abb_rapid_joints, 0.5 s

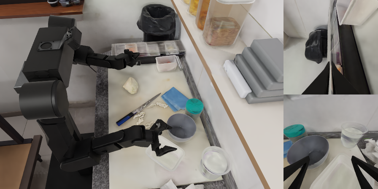R joints 1 5 -2 -114 -6 -1 44, 446 -233 132, 94 0 -35, -1 -100 -2, 100. L joints -12 -34 -12 113 -47 4 -63, 360 394 115, 75 64 -17, -1 -25 -97, 4. Camera 266 -625 922, 7 64 -77, 99 -12 0
T_ROB_R: MoveAbsJ [0.8,4.6,-2.3,-113.9,-5.7,-0.6,43.7], vmax, fine, tool0;
T_ROB_R: g_MoveTo 99.5;
T_ROB_L: MoveAbsJ [-12.1,-34.2,-12.4,112.5,-46.8,3.8,-63.3], vmax, fine, tool0;
T_ROB_L: g_MoveTo 4.4;

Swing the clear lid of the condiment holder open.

T_ROB_R: MoveAbsJ [-0.1,10.5,0.7,-122.2,-11.1,6.8,58.4], vmax, fine, tool0;
T_ROB_R: g_MoveTo 99.3;
T_ROB_L: MoveAbsJ [-11.7,-40.3,-0.2,123.7,-20.0,-1.9,-67.3], vmax, fine, tool0;
T_ROB_L: g_MoveTo 0.0;
